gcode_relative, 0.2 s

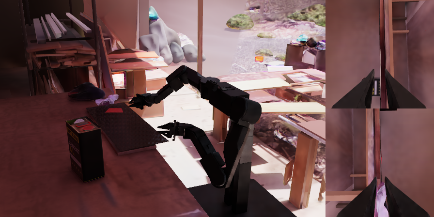R 520 -553 18, 90 44 0, 1 -1 100, 19. L 477 -87 20, 89 -46 1, 1 0 -100, 24. Base. Camera 1079 1630 808, -32 -88 -34, -94 34 0

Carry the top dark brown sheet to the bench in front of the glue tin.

T1 G91 G1 X13.5 Y8.0 Z-1.7 A0.1 B0.2 C0.1 S18.4
T2 G91 G1 X15.1 Y-5.8 Z1.0 A0.1 B-0.3 C0.3 S23.2
